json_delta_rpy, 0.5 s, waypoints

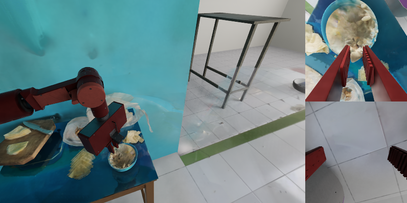R 374 -379 -426, 23 3 -97, 1 -100 -3, 92. L 670 149 113, 5 -3 -100, -89 45 -6, 17. Base. Camera 322 0 567, 82 0 -58, 0 -100 -1

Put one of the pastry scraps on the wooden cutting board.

{"right": {"position": {"x": -0.3, "y": -0.3, "z": 0.0}}, "left": {"position": {"x": 52.5, "y": 175.5, "z": -2.9}, "rotation": {"roll": 0.1, "pitch": 1.8, "yaw": 24.4}, "grip": 0.16}, "base": {"forward": 0.1, "left": -0.2, "turn_left": -0.1}}
